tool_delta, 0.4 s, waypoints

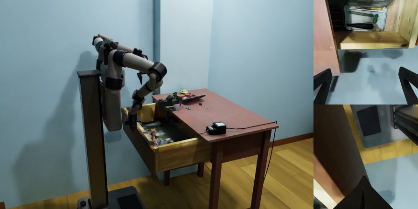R -153 767 1616, -2 99 14, -99 -1 -11, 0. L -73 562 2030, 0 100 1, -93 0 -38, 89. Camera 722, 0 34 94, 100 0 0

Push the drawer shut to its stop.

R493484510501499500500 L500500500500500500500
